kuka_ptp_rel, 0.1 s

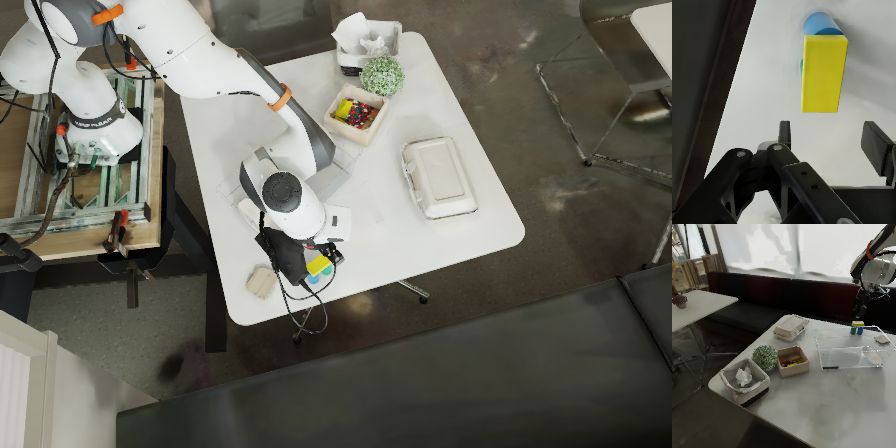R joints -29 35 -13 -105 32 141 -97, 518 -411 110, 20 10 -97, -52 86 -2, 55. Camera 497 -901 1200, 4 45 -89, 99 -12 -2

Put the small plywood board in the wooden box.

PTP_REL {A1 -0.10, A2 -1.58, A3 -0.51, A4 -1.62, A5 -1.25, A6 -0.05, A7 -0.89}
GRIP(63.8)
